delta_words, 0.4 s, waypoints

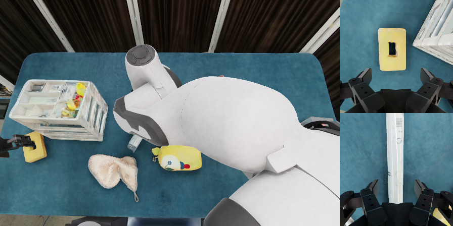R -74 746 305, -1 100 1, 87 1 -49, 62. L -523 727 140, 7 99 10, 92 -10 38, 85. Camera 841, -1 94 35, 100 1 0

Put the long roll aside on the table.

R left 3 down 58 away 1 tipaway 0 open 1 L tipaway 0
